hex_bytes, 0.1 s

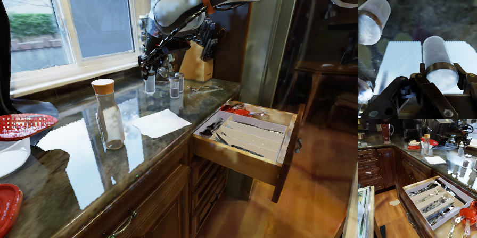R -119 208 758, -28 94 21, -59 0 -81, 44. Camera 321, 0 47 88, 100 0 0

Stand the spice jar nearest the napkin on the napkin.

800800800800800800F66
